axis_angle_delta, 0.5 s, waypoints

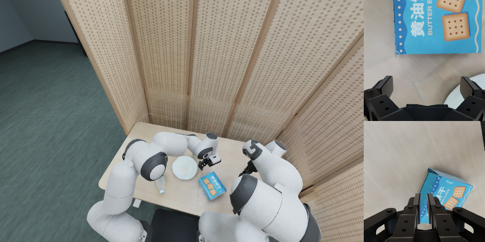R 324 -431 196, -12 35 -93, -77 56 31, 10. L 417 -222 100, -13 -4 -99, -48 88 3, 85. Camera -99 -39 1129, 69 2 -72, 5 -100 2

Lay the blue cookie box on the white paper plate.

right position: -8.1 8.7 -8.1; rotation: 0.42 0.40 -0.81 26.2; gripper: 1.0
left position: -1.7 0.7 -0.5; rotation: -0.66 0.74 0.12 7.4; gripper: 8.5
